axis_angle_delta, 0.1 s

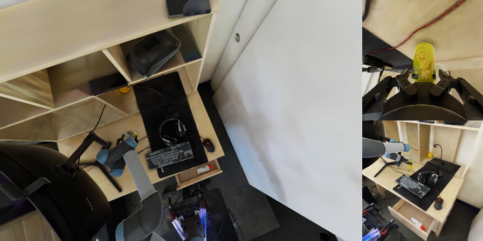R 790 223 90, 76 -31 -57, 38 93 0, 85. Camera 605 -123 1178, 15 -5 -99, -33 -94 0

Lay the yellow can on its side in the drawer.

position: 0.3 0.0 -0.4; rotation: -0.03 0.02 1.00 0.4; gripper: 6.4
